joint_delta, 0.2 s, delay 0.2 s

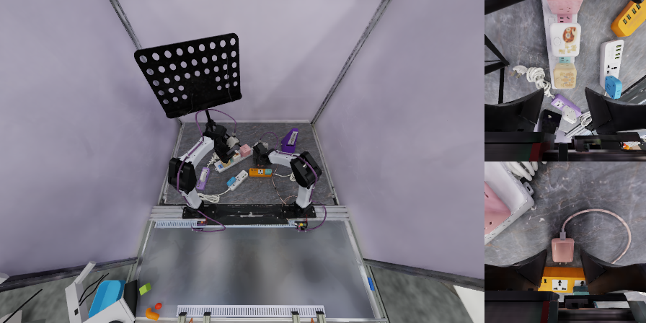R joints 35 109 66 -22 17 32, 343 -96 19, 49 0 -87, 0 -100 0, 74. L joints -22 100 83 -57 11 34, 332 160 133, 19 -29 -94, -84 -55 0, 87. Camera -151 35 941, 48 0 -88, 0 -100 -1

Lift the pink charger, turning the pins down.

R500500501500500500460 L499506506488519499501
